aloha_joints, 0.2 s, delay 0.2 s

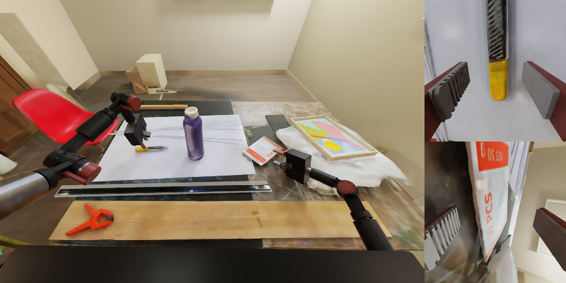R joints 106 -61 -95 -77 80 43 -148, 572 -330 52, 77 51 -40, 33 23 92, 69. L joints -145 -84 124 -49 -29 92 65, 649 381 66, 10 1 -99, -99 -8 -10, 49. Torso joints 492. Base. Head 0 47. Camera 109 0 659, 68 1 -73, 1 -100 0
[-2.537, -1.464, 2.165, -0.855, -0.498, 1.598, 1.133, 0.70, 1.855, -1.068, -1.652, -1.346, 1.395, 0.759, -2.587, 0.98, 0.492, 0.000, 0.000, 0.000, 0.000, 0.819]

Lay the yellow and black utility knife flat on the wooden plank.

[-2.526, -1.474, 2.165, -0.825, -0.485, 1.563, 1.112, 0.71, 1.856, -1.044, -1.692, -1.339, 1.434, 0.723, -2.592, 1.00, 0.492, 0.000, 0.000, 0.000, 0.000, 0.817]
